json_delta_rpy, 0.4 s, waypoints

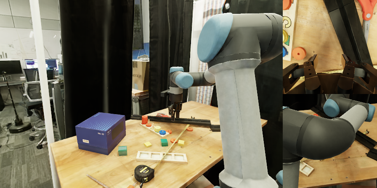R 554 -276 67, 0 -1 -100, 12 -99 1, 51. Camera 52 474 444, 71 -66 -25, -69 -73 -3

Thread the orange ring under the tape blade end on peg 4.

{"arm": {"position": {"x": -88.7, "y": -28.1, "z": -18.2}, "rotation": {"roll": 0.2, "pitch": -0.2, "yaw": 7.0}}}
